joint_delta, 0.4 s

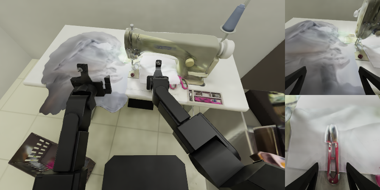R joints -20 -3 32 -69 -10 -33 47, 622 -52 21, 65 -2 -76, -4 -100 0, 49. L joints -4 -4 1 105 5 -1 -33, 557 218 142, 93 -3 -37, -2 -100 2, 99. Torso joints 38. Base. Camera 220 23 580, 50 0 -87, 0 -100 0

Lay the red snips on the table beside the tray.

R499500500502499500500487 B500500500
